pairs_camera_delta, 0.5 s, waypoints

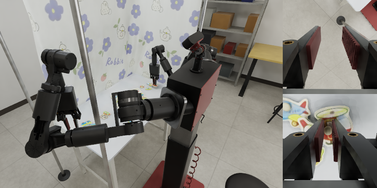R 135 -109 1724, 6 76 65, 86 29 -42, 11. L -328 159 812, -1 81 59, 99 -8 13, 31. Camera 931, 0 -83 -56

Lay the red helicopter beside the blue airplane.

R: position x=+32 y=+0 z=+11 rotation rx=+0.8 ry=+4.8 rz=+2.7 grip=-11 | L: position x=+0 y=+0 z=+0 rotation rx=+0.0 ry=+0.0 rz=-0.1 grip=+1
